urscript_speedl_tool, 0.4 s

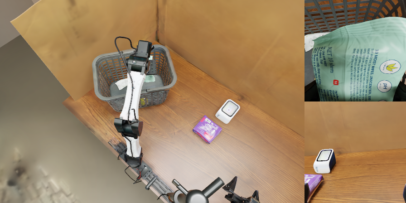R 394 950 54, 54 2 84, 83 16 -54, 101. L -51 805 587, 4 85 52, 100 -7 4, 71. Camera 1150, -2 89 45, 100 2 0

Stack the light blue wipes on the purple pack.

speedl(in_tool([0.000, 0.000, 0.000, 0.00, 0.00, 0.00]), a=5) # right
rq_move(1) # right
speedl(in_tool([-0.117, 0.236, -0.059, -0.36, -0.17, 0.54]), a=5) # left
rq_move(85) # left
